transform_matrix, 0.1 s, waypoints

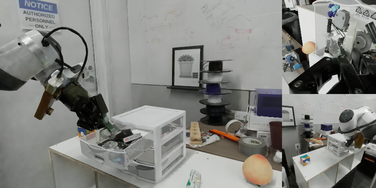R 555 19 167, 23 -70 -67, -6 68 -73, 20. Camera 219 -393 357, 75 63 -18, 64 -77 -5
matrix: -0.971 -0.061 0.233 0.555 -0.212 0.678 -0.704 0.019 -0.115 -0.733 -0.671 0.167; gripper: 0.020

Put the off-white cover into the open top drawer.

matrix: -0.970 -0.069 0.234 0.555 -0.219 0.672 -0.708 0.019 -0.109 -0.738 -0.666 0.167; gripper: 0.000
